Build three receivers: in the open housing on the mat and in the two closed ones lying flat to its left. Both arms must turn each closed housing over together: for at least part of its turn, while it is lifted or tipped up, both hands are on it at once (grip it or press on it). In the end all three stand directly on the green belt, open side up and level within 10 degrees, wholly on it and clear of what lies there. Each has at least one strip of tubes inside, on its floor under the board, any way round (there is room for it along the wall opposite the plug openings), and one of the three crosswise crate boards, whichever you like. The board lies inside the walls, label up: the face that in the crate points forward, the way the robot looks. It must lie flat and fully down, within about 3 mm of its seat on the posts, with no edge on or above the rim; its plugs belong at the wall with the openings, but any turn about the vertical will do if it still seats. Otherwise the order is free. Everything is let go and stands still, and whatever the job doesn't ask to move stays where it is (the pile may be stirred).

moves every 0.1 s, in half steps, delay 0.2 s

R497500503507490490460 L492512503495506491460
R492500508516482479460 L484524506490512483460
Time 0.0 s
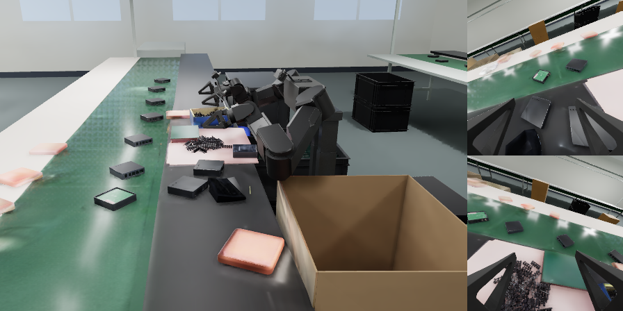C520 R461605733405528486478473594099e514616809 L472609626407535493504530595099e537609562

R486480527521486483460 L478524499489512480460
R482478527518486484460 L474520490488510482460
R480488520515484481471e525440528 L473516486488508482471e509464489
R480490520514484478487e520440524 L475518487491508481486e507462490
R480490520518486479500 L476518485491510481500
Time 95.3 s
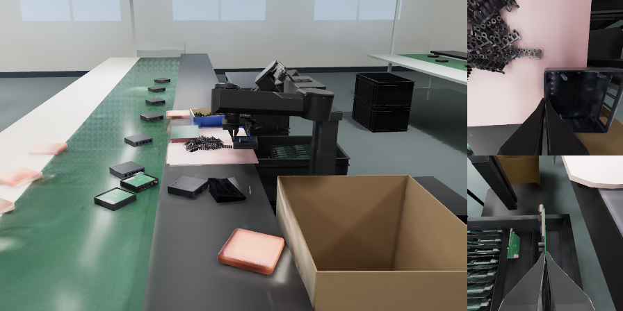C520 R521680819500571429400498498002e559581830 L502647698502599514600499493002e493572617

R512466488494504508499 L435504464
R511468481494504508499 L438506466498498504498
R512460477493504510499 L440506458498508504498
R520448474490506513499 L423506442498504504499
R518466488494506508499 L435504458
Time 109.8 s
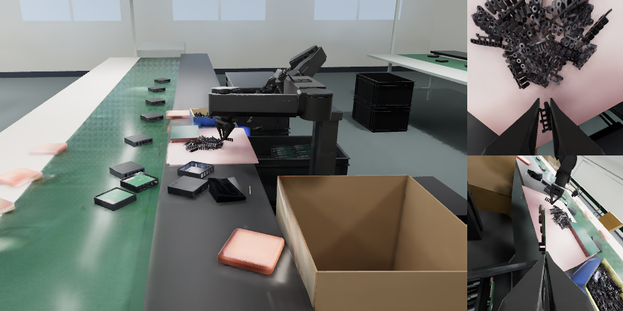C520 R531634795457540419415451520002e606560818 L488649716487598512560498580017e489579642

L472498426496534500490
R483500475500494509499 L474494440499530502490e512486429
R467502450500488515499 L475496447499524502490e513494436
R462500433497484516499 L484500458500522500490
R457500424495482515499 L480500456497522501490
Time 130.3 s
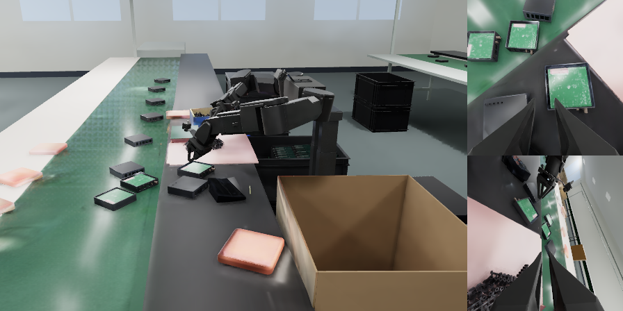C520 R475625702451534419445416498011e516590814 L459643628454585526553503585031e532574565

R505490518497510497500 L506512507501492492500e493516501
R503492519495510496500 L505512509502494495500
R501494512497506497500 L504508506
R499494508 L505508504
R497492507 L505510502
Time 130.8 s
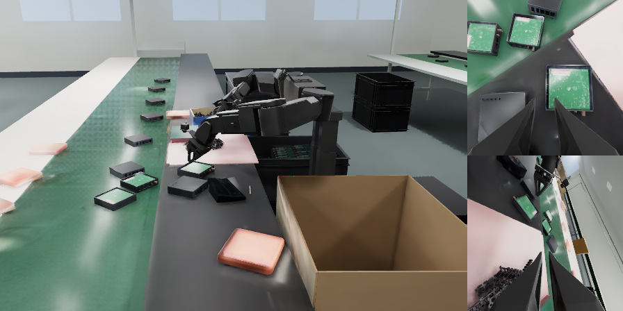C520 R477625705448535422442418502011e518590816 L459644629455586523548502588031e530575566

R495492506 L505510502
R495492506 L504508502
R495492506
R496494505
R498496504
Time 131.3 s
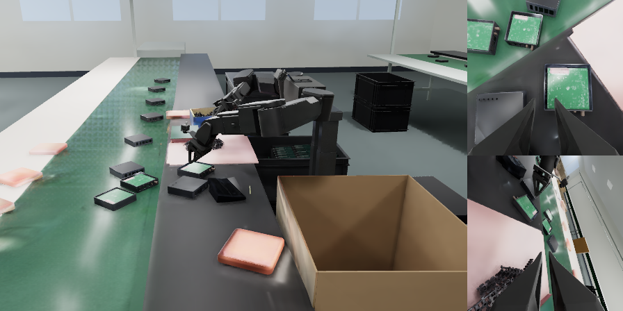C520 R476624705448534422442419503011e519590816 L459645630456587523548501588031e530575566

hold
hold
hold
hold
L497504501
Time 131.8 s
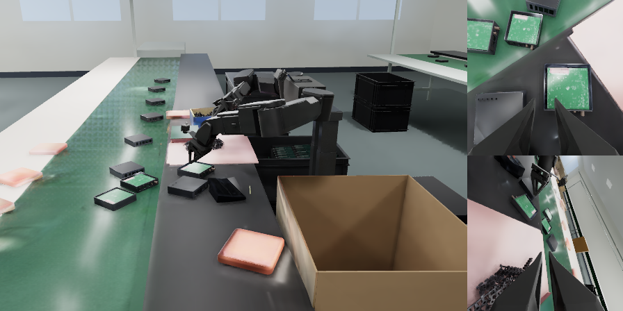C520 R476624706447534422442419503011e519590817 L459645630456587523548501588031e530576566

L495510502500502500500
L490514502
L487514499
L483514495498500499500
L482514492
L479514488
L481514489
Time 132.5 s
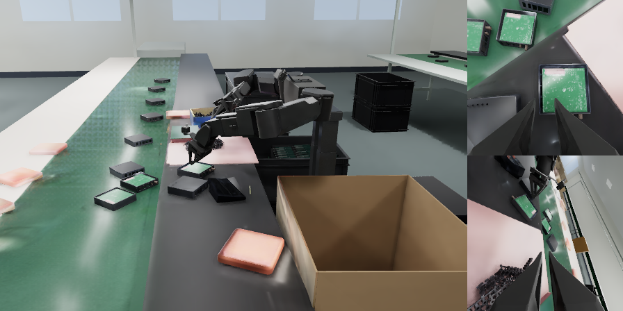C520 R476624706447534422442419503011e519590817 L459648632458587526551499586031e528577567

L483514490
L482514492
L483516490499500502500
L481518489
L481518485
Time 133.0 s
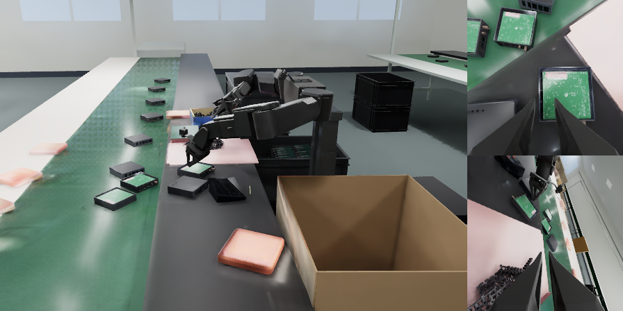C520 R476624706447534422442419503011e519590817 L457650634458586527552498586031e525578568

L482518487495496502500
L485518489
L487518490
L487516485
L489514486
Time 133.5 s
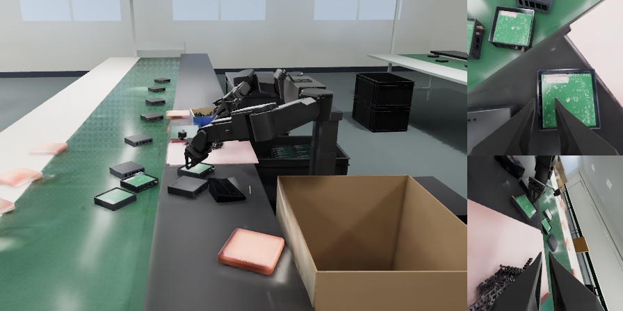C520 R476624706447534422442419503011e519590817 L456654634458586527552498586031e524580569

L489514484
L490516487
L489516484
L490514487
L489510484
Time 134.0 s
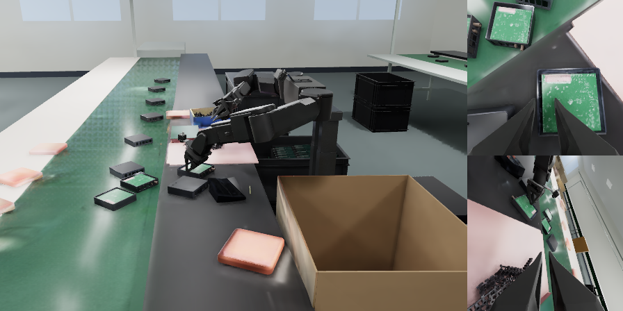C520 R476624706447534422442419503011e519590817 L456656635458586527552498586031e523581570

L489506486
L489506484
L491508485
L489508484
L500500500500500500500
L500500500
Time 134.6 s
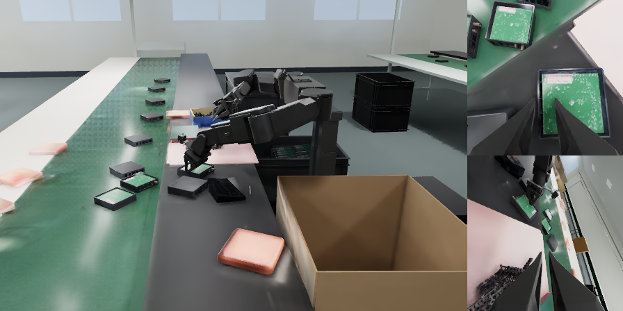C520 R476624706447534422442419504011e519590817 L455657634457586527551499586031e523581570

hold
hold
L501498498500500500469
L501496498500500500469
L499496497500498500482
L499498497
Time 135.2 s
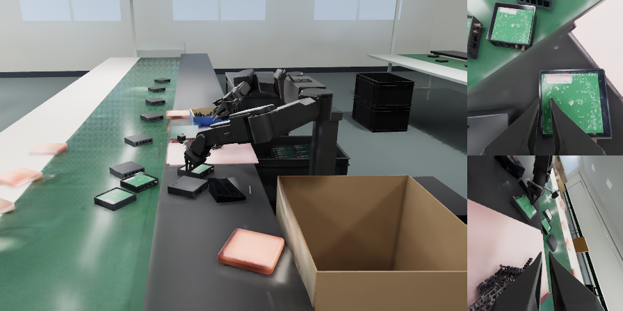C520 R476624706447534422442419504011e519590817 L455657634457586527551499586001e523581570

L500476500
L500456500
L500438500
L497426503
L496420505502502505499
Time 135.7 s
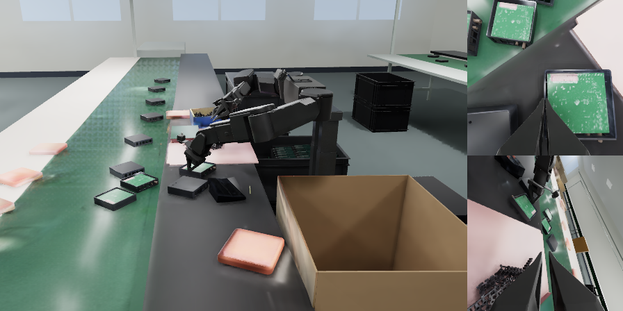C520 R476624706447534422442419504011e519590817 L455654633459588525551499586002e523580570

L497424503502502505499
L497444503503500508499
L501464503504500506499
L505480502
L502482501
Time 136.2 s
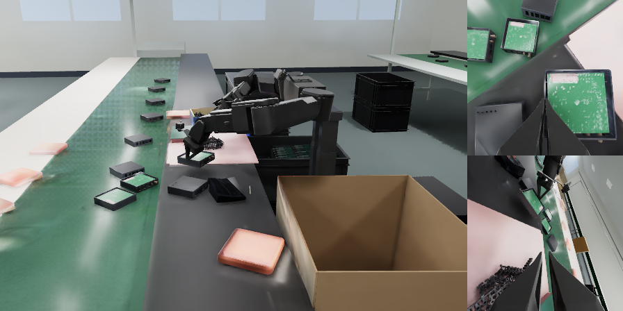C520 R476624706447534422442419504011e519590817 L455644633458587525551500586002e525575569

L502482501
L500482500
L499482502
L499486502
L502496501
hold
